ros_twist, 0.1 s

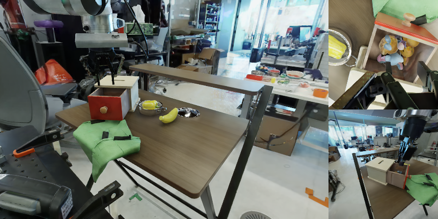R 555 249 140, 11 14 -98, -87 48 -3, 44. Camera 239 -348 323, 66 64 -40, 71 -71 3

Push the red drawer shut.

twist: {linear: {x: 0.013, y: -0.005, z: 0.013}, angular: {x: -0.21, y: 0.22, z: -0.57}}
gripper: {position: 0.044}
